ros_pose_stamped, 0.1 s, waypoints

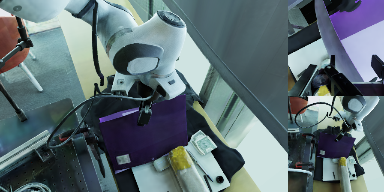R 528 65 218, -23 -4 -97, 43 89 -14, 65. Camera 388 -301 862, 22 55 -81, 93 -37 0
pose: {position: {x: 0.5276, y: 0.0652, z: 0.2177}, orientation: {x: -0.229, y: -0.966, z: 0.046, w: 0.109}}
gripper: {position: 0.0647}

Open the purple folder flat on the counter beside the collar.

pose: {position: {x: 0.5287, y: 0.0393, z: 0.2409}, orientation: {x: -0.079, y: -0.994, z: 0.066, w: 0.043}}
gripper: {position: 0.0203}
